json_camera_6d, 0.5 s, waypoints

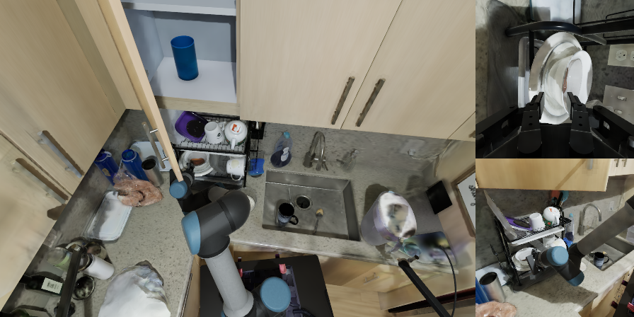R -250 69 1360, 5 -23 97, 4 -97 -24, 32. Camera 1300, 0 -60 -80
{"arm": {"position": [-0.250, 0.069, 1.360], "rotation": [-0.998, -0.048, 0.036, 0.038, -0.971, -0.235], "gripper": 0.032}}

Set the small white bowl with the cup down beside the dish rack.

{"arm": {"position": [-0.245, 0.045, 1.409], "rotation": [-0.998, -0.050, 0.043, 0.041, -0.980, -0.195], "gripper": 0.032}}
